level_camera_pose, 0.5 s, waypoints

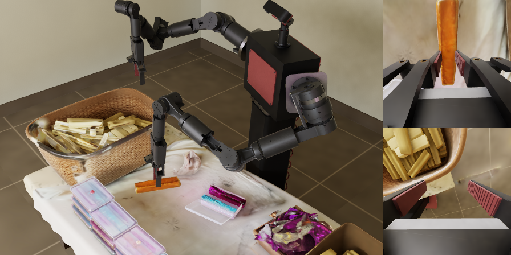R -255 1044 1939, 1 100 -1, -36 1 93, 86. L -142 1212 1382, -7 100 1, -31 -3 95, 29. Camera 1313, 0 56 83, 100 0 0
R436761735501600499464501593086 L465803596493600501469497595029

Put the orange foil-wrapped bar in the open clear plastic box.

L483800595488599503509499600017
